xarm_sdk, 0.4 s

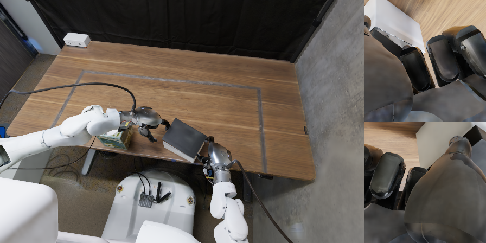R 362 -252 83, 35 43 -83, -90 39 -18, 58, tips -26 -134 242, -25 -204 243, -3 -143 149, 20 -139 146, 38 -146 136. L 394 -57 105, -10 -26 -96, 89 -46 3, 58, tips -26 129 243, -26 197 243, -4 148 150, 15 150 144, 34 154 132. Camera 31 -214 876, 50 8 -87, 16 -99 0
right.set_servo_cartesian([361.9, -251.9, 82.5, -167.8, 31.5, -106.9])
right.set_gripper_position(518)
right.move_thumb(-25.7, -134.0, 242.4)
right.move_index(-24.9, -204.0, 242.9)
right.move_middle(-3.0, -143.1, 148.9)
right.move_ring(20.3, -139.5, 146.1)
right.move_little(37.8, -145.6, 136.4)
left.set_servo_cartesian([394.0, -56.9, 105.2, 178.2, 16.1, 61.9])
left.set_gripper_position(516)
left.move_thumb(-25.9, 128.8, 243.0)
left.move_index(-26.0, 196.6, 243.4)
left.move_middle(-4.4, 148.3, 149.6)
left.move_ring(14.9, 149.9, 143.9)
left.move_little(33.6, 153.8, 132.3)

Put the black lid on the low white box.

right.set_servo_cartesian([378.6, -240.0, 82.8, -172.4, 29.6, -107.9])
right.set_gripper_position(533)
right.move_thumb(-25.7, -134.1, 242.4)
left.set_servo_cartesian([403.6, -61.5, 96.1, 182.0, 20.5, 62.4])
left.set_gripper_position(540)
left.move_thumb(-25.7, 129.4, 242.9)
left.move_index(-26.0, 196.4, 243.3)
